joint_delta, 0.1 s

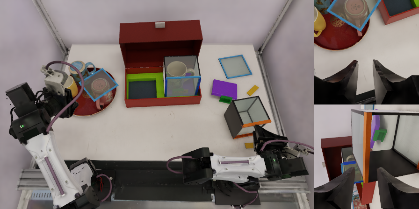R joints -88 29 18 -42 -70 30, 168 -385 152, 95 -17 -27, -29 -10 -95, 38. L joints 31 51 74 -64 38 28, 211 328 304, 79 -24 -56, -28 -96 2, 26. Camera -174 9 981, 49 2 -87, 1 -100 -1

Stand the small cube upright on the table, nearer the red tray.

R495509484509479511501 L510507510496487516501
